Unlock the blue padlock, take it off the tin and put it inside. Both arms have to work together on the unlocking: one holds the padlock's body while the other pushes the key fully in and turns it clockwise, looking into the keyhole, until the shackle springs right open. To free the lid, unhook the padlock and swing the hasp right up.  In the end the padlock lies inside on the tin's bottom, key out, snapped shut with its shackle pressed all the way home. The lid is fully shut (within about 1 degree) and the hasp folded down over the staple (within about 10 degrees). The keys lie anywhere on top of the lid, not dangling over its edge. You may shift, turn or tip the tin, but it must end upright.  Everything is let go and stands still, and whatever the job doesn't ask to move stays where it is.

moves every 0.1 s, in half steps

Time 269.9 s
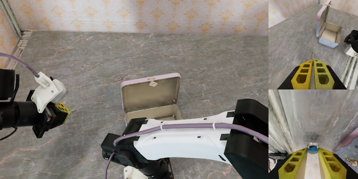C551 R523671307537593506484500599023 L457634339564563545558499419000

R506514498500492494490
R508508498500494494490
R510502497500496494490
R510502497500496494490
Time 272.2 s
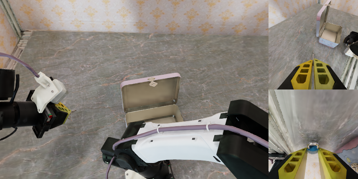C551 R524673306540591507481501598023 L457634339564563545558499419000

R498512501
R496514501
R496516501
R494518502
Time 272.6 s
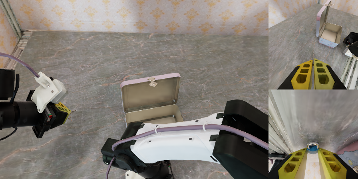C551 R524673306541591506481502598023 L457634339564563545558499419000

R494520502
R494518502
R492514502
R492512502502500506490
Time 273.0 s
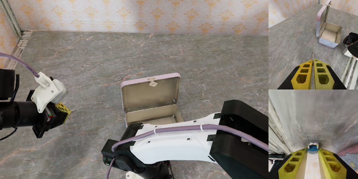C551 R524674306542591506481502598023 L457634339564563545558499419000

R492512502502500506490
R492512502502500506490
R492510502
R500500500500500500490
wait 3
R500500500500500500507
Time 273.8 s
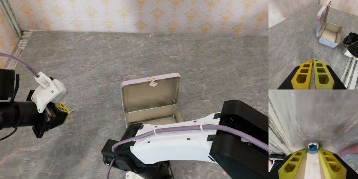C551 R524674306542591506481502598023 L457634339564563545558499419000

hold
R500498500500500500516
R500498500500500500515
R500496500500500500511
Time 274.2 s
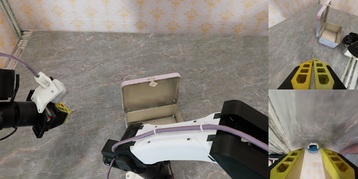C551 R524674306542591506481502598038 L457634339564563545558499419000

R500492500501502502500
R498476501504510505500
R498460501505516509500
R498450501508528514500
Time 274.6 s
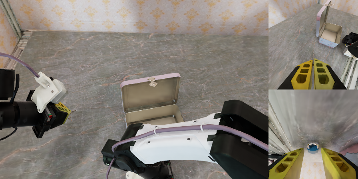C551 R524674306541591506483501599039 L457634339564563545558499419000

R496442499512536519500
R497448497513544523500
R498460494513550523500
R502472491511554524507
